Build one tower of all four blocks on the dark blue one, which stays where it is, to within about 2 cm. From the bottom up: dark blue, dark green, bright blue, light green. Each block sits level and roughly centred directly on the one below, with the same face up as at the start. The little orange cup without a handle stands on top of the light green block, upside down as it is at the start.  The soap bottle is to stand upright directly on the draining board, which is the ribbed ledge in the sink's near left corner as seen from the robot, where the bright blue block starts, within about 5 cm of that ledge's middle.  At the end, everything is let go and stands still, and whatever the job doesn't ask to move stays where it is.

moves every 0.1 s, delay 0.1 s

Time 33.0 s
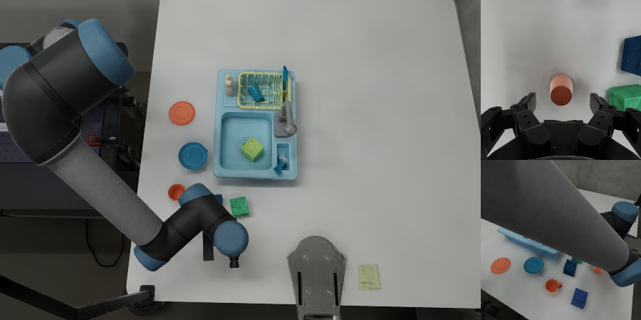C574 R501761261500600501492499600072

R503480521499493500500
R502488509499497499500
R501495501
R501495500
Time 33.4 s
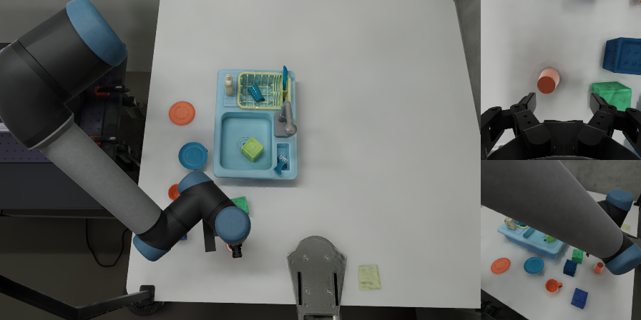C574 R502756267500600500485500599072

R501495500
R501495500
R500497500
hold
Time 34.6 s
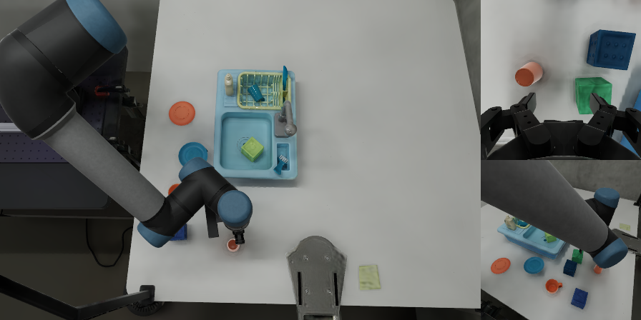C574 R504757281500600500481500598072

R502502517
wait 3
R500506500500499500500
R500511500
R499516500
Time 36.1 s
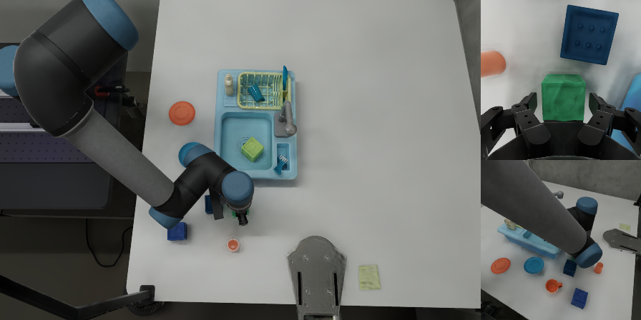C574 R505768290501600500477500597062

R499506501500500501460
R499505500500500501460
R499505500500500500460
R499497501501500500460
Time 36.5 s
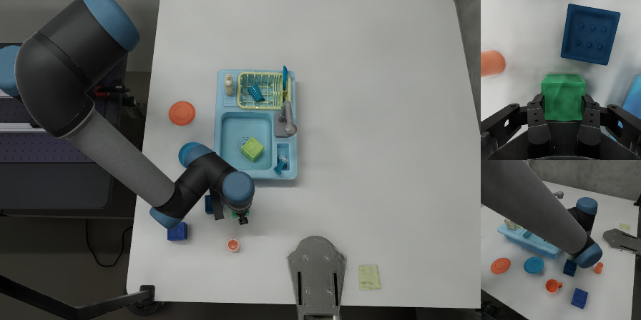C574 R505768290500600499477501597042

R498490501
R499471500
R499458499
R492455500500503500490
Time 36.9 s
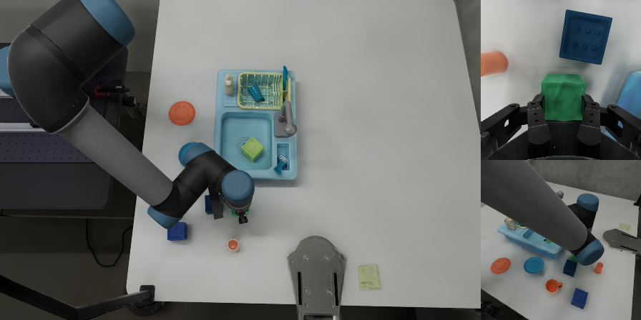C574 R504762290500600500477500597042

R485461500499507500490
R487478500500506500490
R494490499
hold
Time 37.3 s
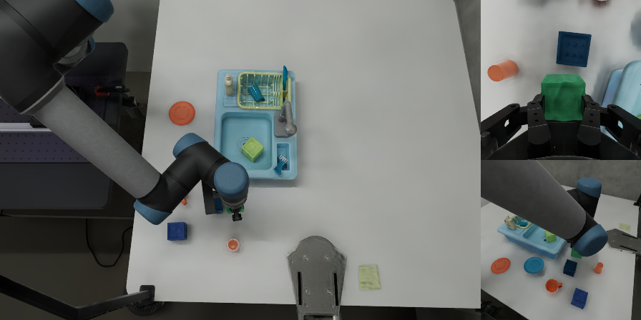C574 R501750291500600500482500598042

hold
hold
R482501500500503500490
R450502504499508500490
R437503506499511500490
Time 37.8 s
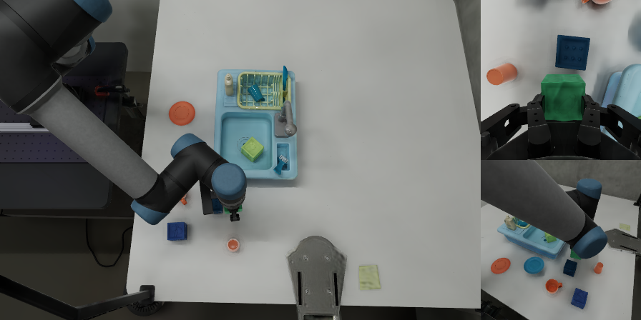C574 R497751291500600501484499599042

R460500504499507500490
R489499500
hold
hold
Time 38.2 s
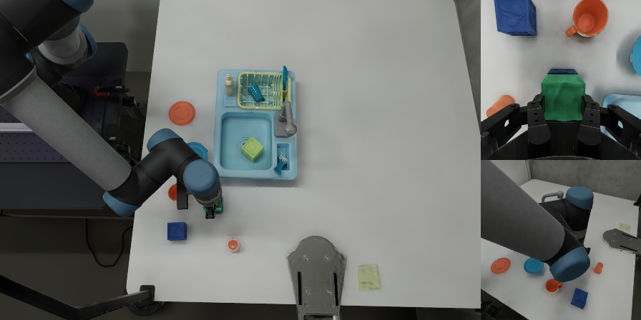C574 R484751292500600500492500600042

hold
R501503500
R502506501
R502509501500501500490
R502510502
R501511501
R501511502
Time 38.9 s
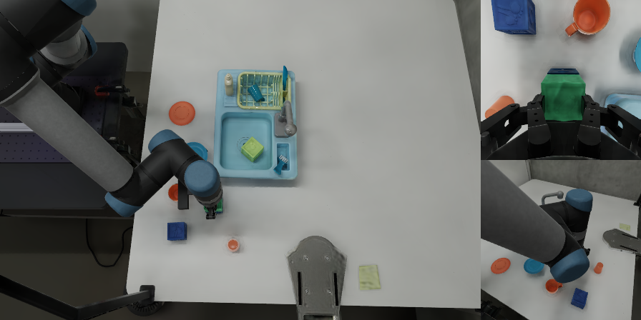C574 R484753292500600499493501600042

R500510501
R500508501
R500506502501500500528
R499505502501500500528
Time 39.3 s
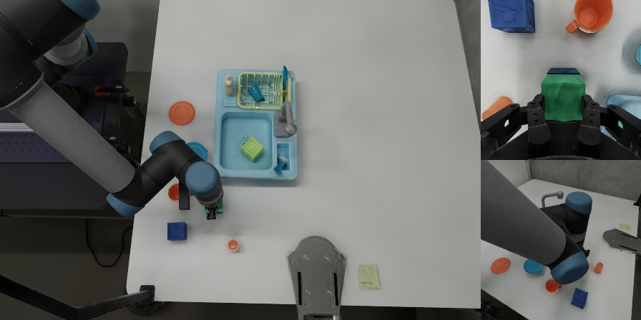C574 R484755292500600499493501600042

R499504502501500501528
R499504501500500501521
R499497501500500501511
R500488501
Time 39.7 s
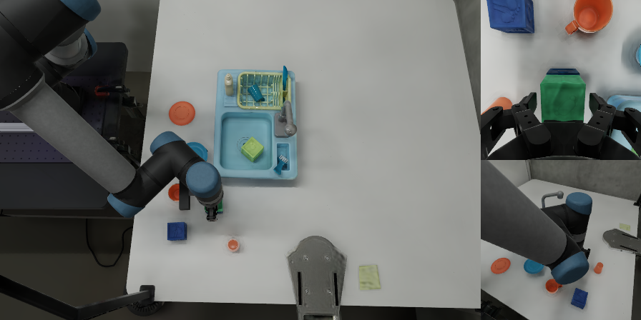C574 R484756292500600500493500600070

R497472499
R495460497
R487460490
R480467484
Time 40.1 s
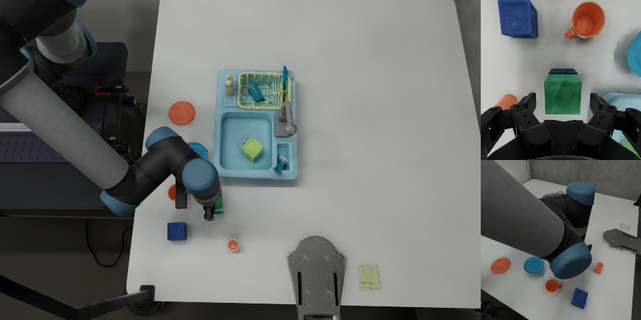C574 R483746291500600500493500600072

R484482487
R493491494
hold
hold
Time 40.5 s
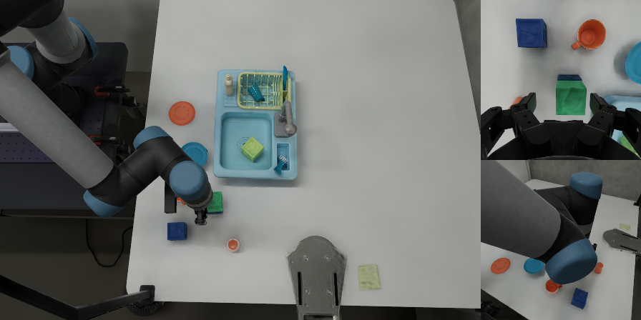C574 R478740288500600500493500600072

R486511487
R454537460
R423559442
R425555450
R458529477
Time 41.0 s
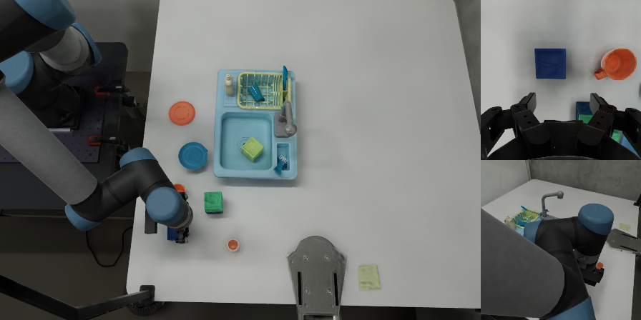C574 R461754273500600499493501600072

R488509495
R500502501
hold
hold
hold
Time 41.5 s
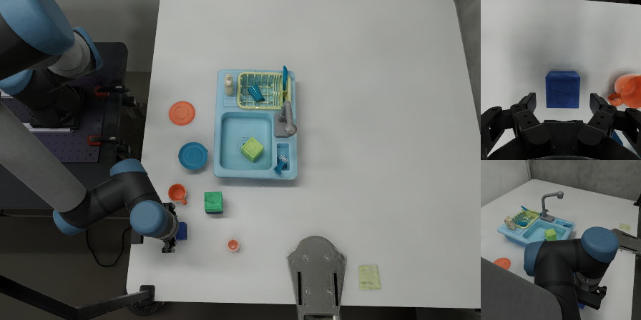C574 R455758270500600499493500600072

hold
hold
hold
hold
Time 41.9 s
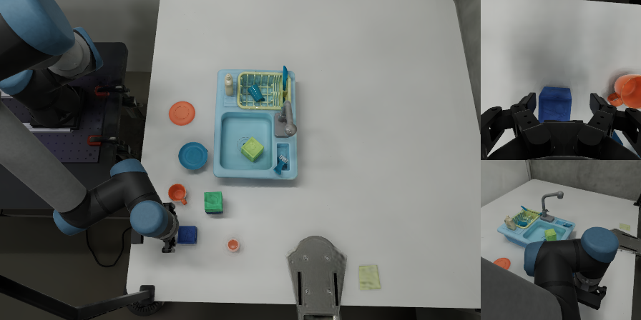C574 R455758270500600500493500600072

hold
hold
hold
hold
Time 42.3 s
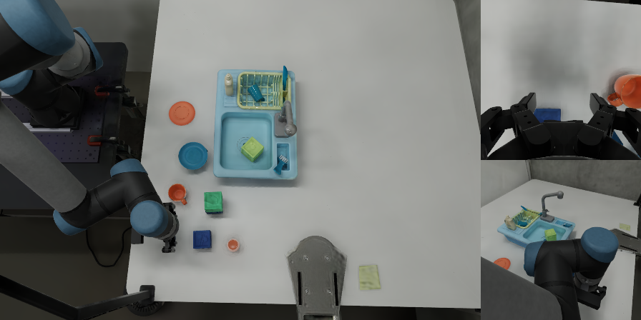C574 R455759270500600500493500600072

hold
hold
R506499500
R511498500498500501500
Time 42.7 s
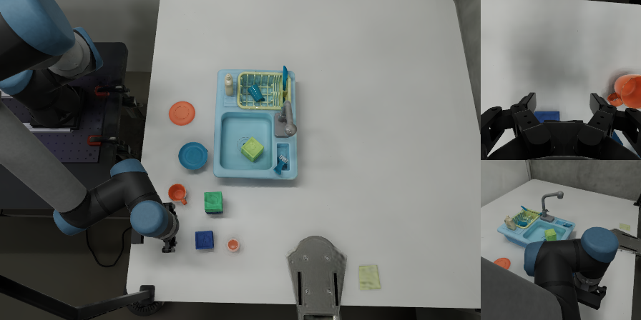C574 R455758270500600500493500600072

R516497501497500502500
R511498501497500502500
R511499499498500502500
R512499498498500502500
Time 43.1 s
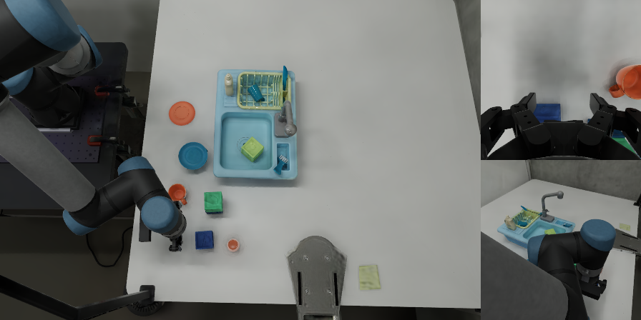C574 R459758270498600497493503600072

R516499498498499503500
R513499499
R512500497499499502500
R512500496500500502500
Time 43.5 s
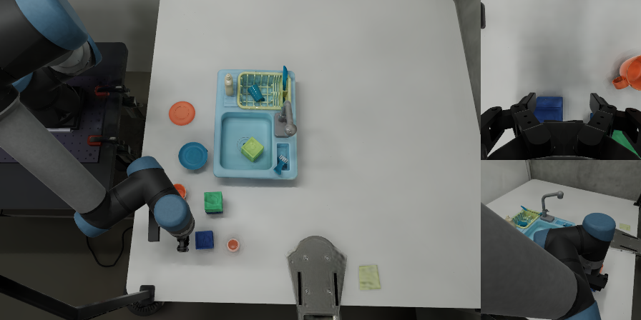C574 R464757269495600495492505600072

R513500495
R512500496500500502500
R508500497
R507501497500500502500
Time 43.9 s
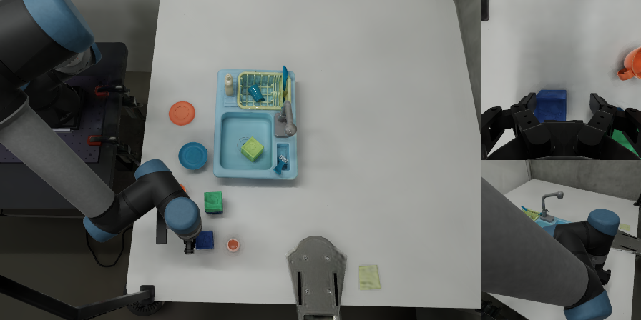C574 R469757268492600494492505600072

R507501497
R508501496501500502500
R507501496
R506501496502500501500
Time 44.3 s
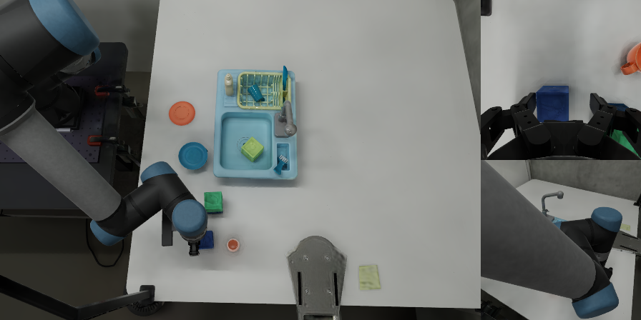C574 R471758267490599495492504600072

R506501497
R506500497501500501500
R504501498
R503501498
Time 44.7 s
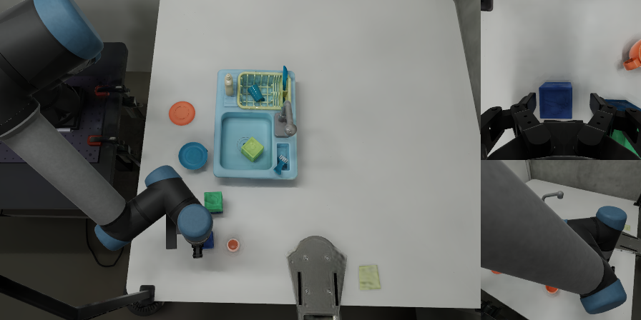C574 R473758266489599496491503600072

R503501498501500501500
R504500497
R504500498
R503501498
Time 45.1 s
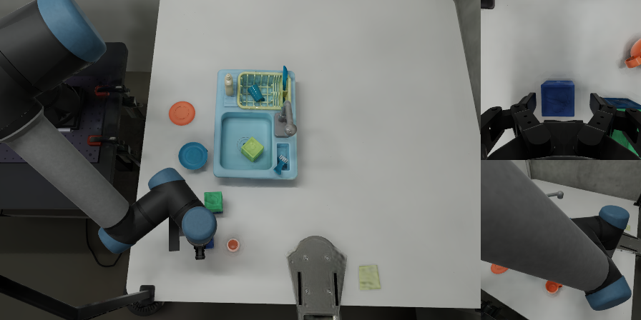C574 R475758265488599497491502600072

R503501498
R502501498501500501500
R502500499
R502500499
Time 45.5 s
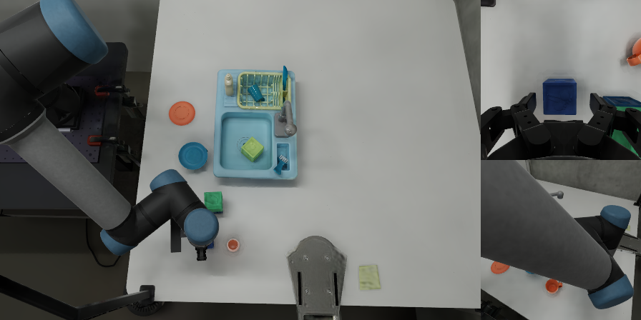C574 R476758264487599498491501600072

R502500499
R502501498
R502501498501500500500
R503501498
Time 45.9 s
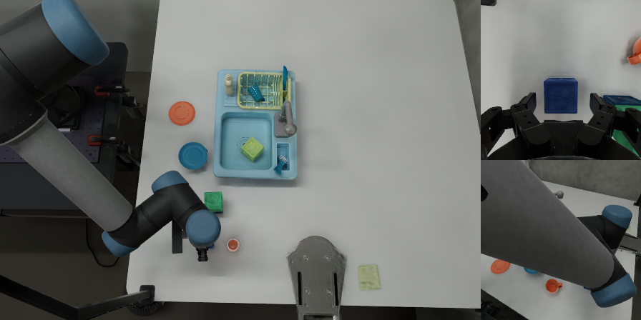C574 R476758264487599498491501600072

R503500499
R502501498
R502500499501500501500
hold
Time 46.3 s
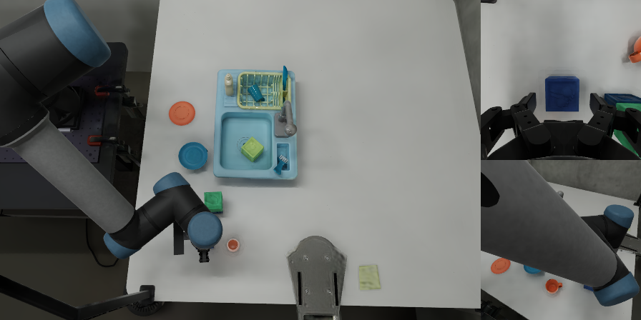C574 R477759263487599499491500600072

hold
hold
hold
R499506500
R498512500
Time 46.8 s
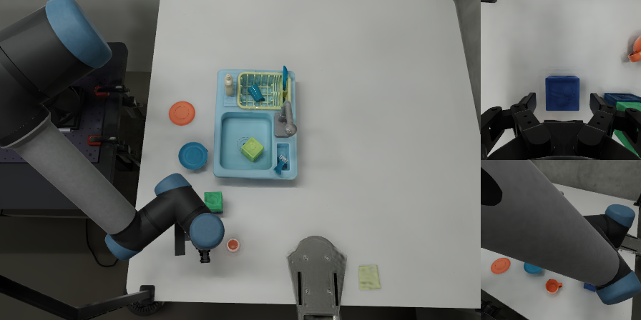C574 R477759263486599499491499600072

R497517500
R498517499
R498517499
R499516499
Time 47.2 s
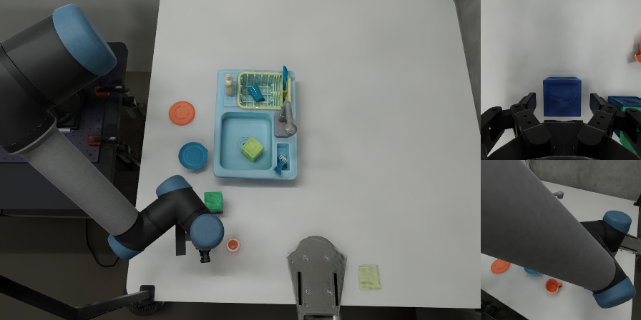C574 R477764263486599499491499600072

R499514499
R499512499
R499508499500500500460
R499505499500500500460
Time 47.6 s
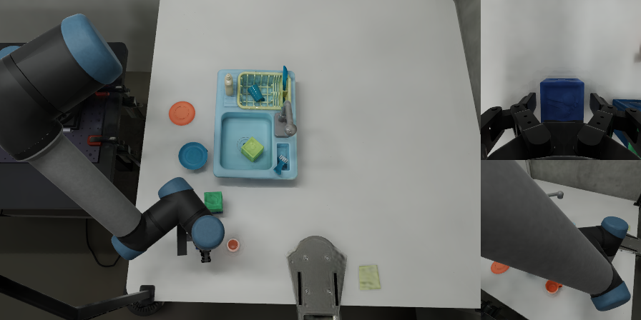C574 R477769263486599500491499600071

R499502499500500499460
R499501499500500499460
R499500499500500500460
R499500499500500500460
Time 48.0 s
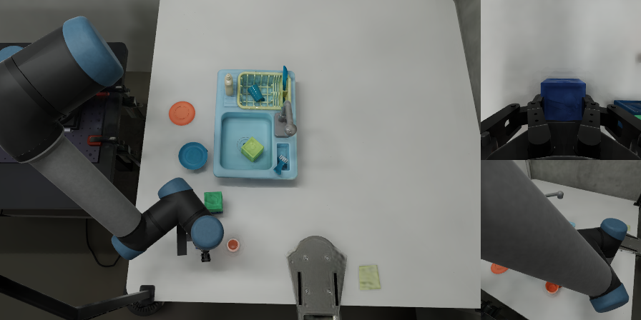C574 R477770263486599500491499600042

R499493499500500500460
R500486499
R500470499
R500459499
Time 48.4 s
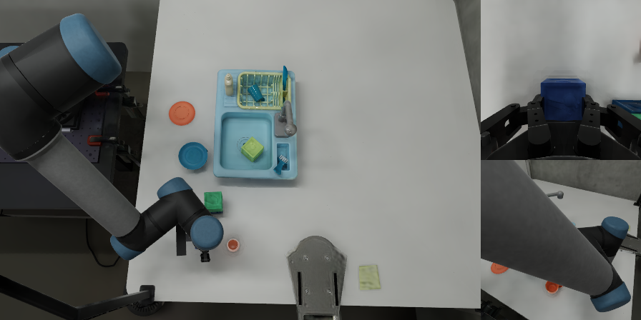C574 R477767263486599500491499600042

R500447499
R500442499
R504444512
R508449524
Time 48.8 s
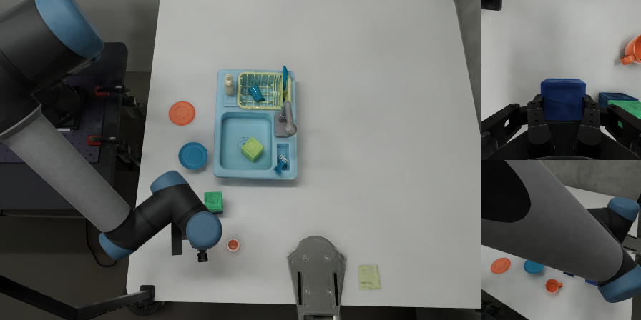C574 R477750264486599500491499600042

R510461532
R509468531
R505482520
R503490509
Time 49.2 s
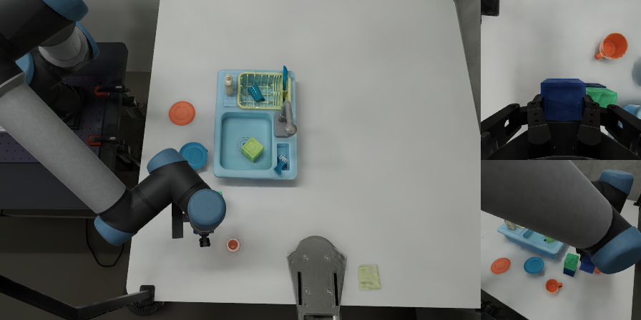C574 R479738274486599500491499600042

R501497501
R501497501
R500497501
R500497501
R500498501
hold
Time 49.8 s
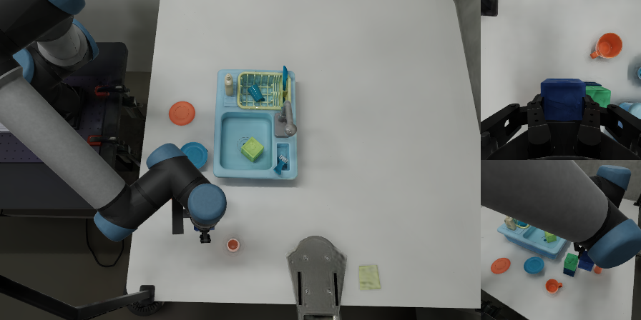C574 R479736275486599500491499600042

hold
R506501517
R514506549499502500490
R516508562499503500490
R509505540
R503501511
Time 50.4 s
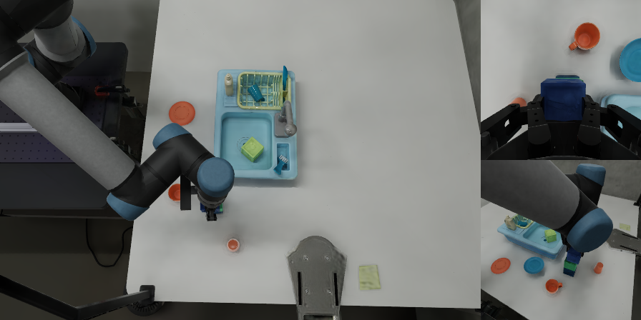C574 R483738290486599499493500600042

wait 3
R501502500
R501505500
R501508500
R500510500
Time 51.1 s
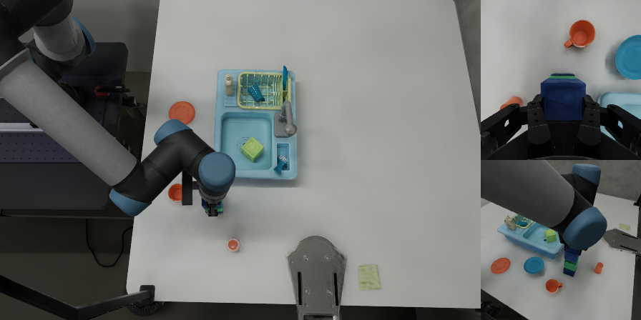C574 R484739292487599499494500600042

R499511501
R499511501
R499511501
R499509501
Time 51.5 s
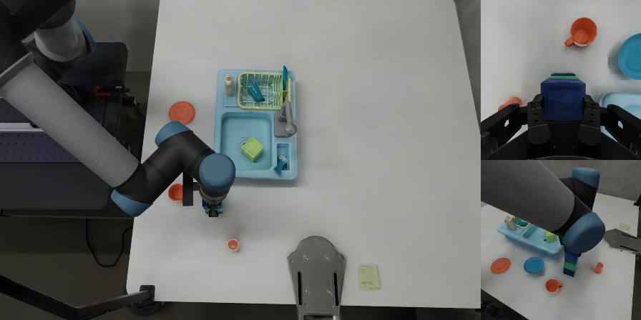C574 R484741292487599499494500600042

R499507501501500501528
R499505501501500501528
R499504501500500501528
R499504501500500500521
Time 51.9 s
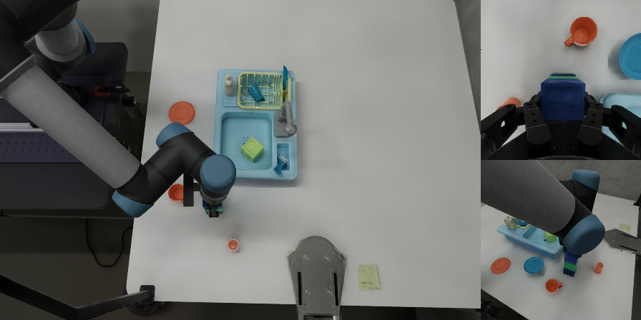C574 R484742292486599499494500600055

R499497501500500500511
R499488501
R502472503500506501500
R505461506500513500500
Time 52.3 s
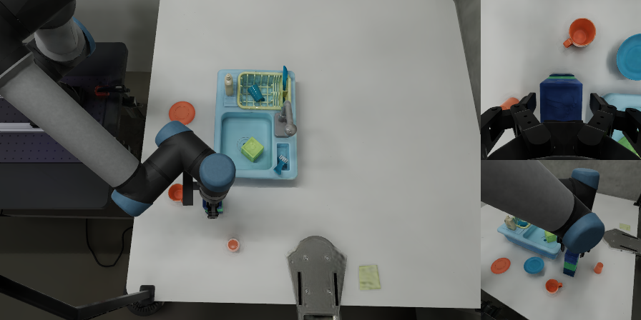C574 R484740292486599499494500600072

R514453516500518500500
R519452525499518499500
R525454533499517500500
R526457535499517500500
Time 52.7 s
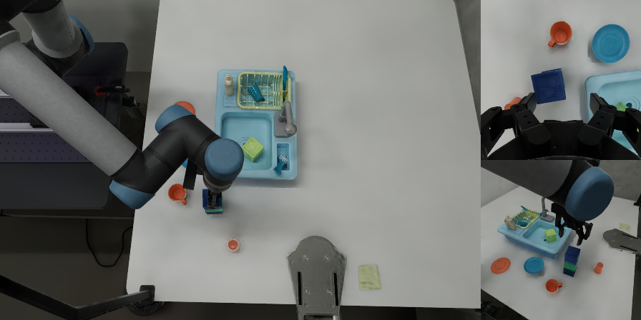C574 R488725299486599502515500599072

R529460537500517500500
R529461539500517499500
R526467535500517499500
R522472530499517499500
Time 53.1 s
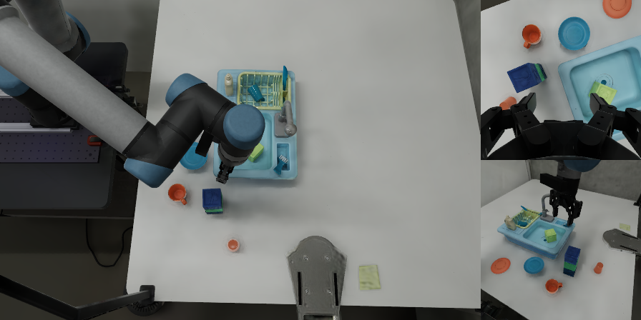C574 R498712313486599506536500593072

R513483517499511500500
R506490507499505500500
R501496500
R501497500
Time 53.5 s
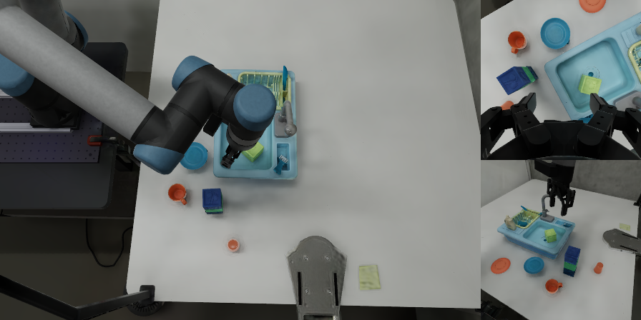C574 R502707319487599507548500588072

R501498500
R501498500
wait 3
R503505501500501499500
R510522506499503498500
R519545514497506497500
R524566523496509496500
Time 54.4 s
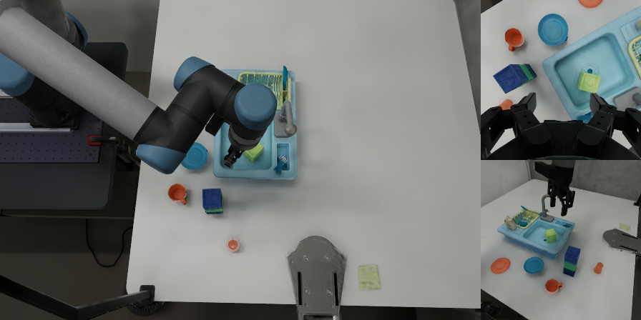C574 R505710320489599506550500587072

R524576529496511495500
R520579533497512495500
R515573533497511495500
R509561529498509496500
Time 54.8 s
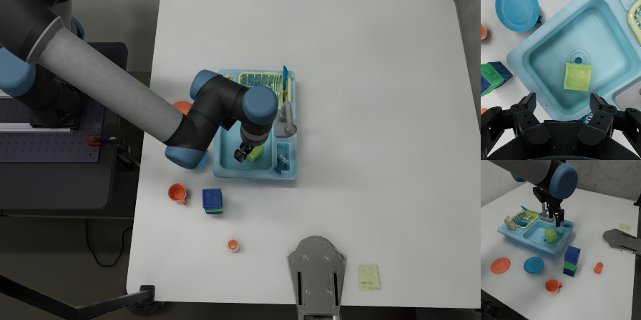C574 R514735330497600501561501579072

R503541520499506498500
R499521510
R498509504
R498505502
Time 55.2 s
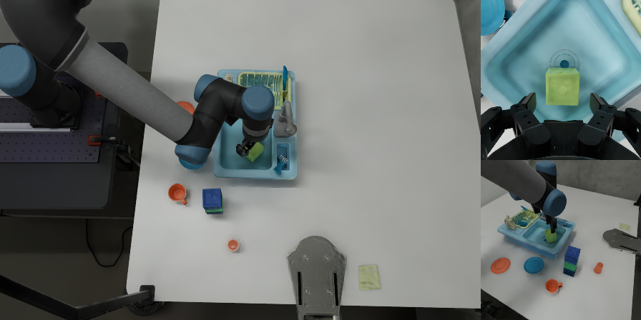C574 R516747336500600500567500575072

R498505502
R498505501
R498505501
R498504500
R499502500
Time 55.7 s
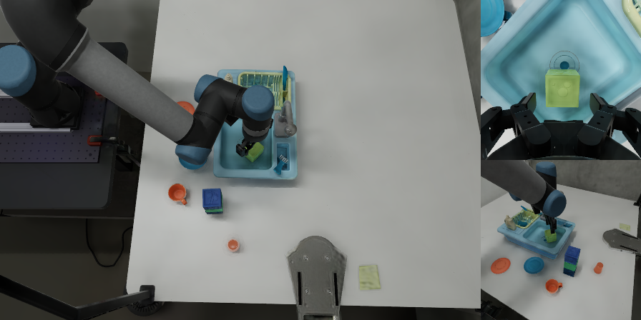C574 R515748337500600500567500575072

hold
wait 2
R499506500
R499512500
R499511500
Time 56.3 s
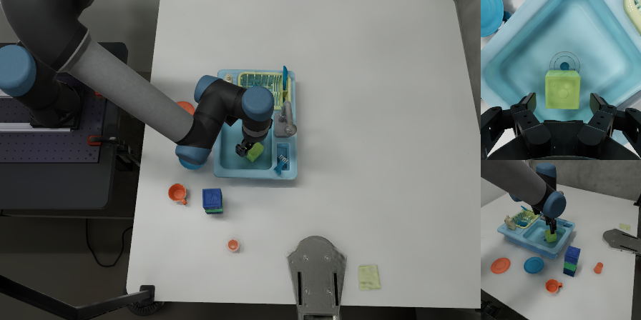C574 R515750337500600500567500575072

R499511499
R499513499
R499511499
R500511500
